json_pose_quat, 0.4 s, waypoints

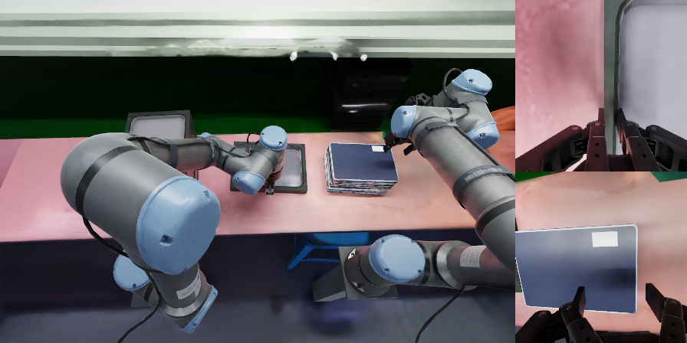R 358 -449 176, 1 17 -98, -6 -98 -17, 71. L 301 -25 34, 0 0 -100, 100 -7 0, 15. Camera -135 44 943, 48 -3 -87, -3 -100 2
{"right": {"position": [0.358, -0.449, 0.176], "rotation": [0.087, -0.996, 0.030, -0.002], "gripper": 0.071}, "left": {"position": [0.301, -0.025, 0.034], "rotation": [0.000, 0.730, 0.683, -0.001], "gripper": 0.015}}

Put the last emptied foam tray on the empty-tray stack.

{"right": {"rotation": [0.087, -0.996, 0.031, -0.002], "gripper": 0.070}, "left": {"position": [0.301, -0.017, 0.182], "rotation": [-0.001, 0.739, 0.673, -0.001], "gripper": 0.000}}
